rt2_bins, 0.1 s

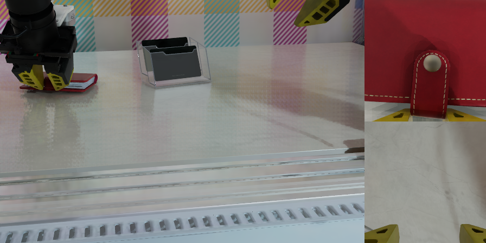R 209 -166 130, 18 53 -83, 5 -85 -53, 39. L 349 151 20, 52 -5 -85, -19 -98 -6, 20. Camera -390 60 180, 94 -14 -30, -15 -99 -1

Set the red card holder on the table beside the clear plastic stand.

0 128 128 128 128 128 128 145 128 128 128 129 128 128 230
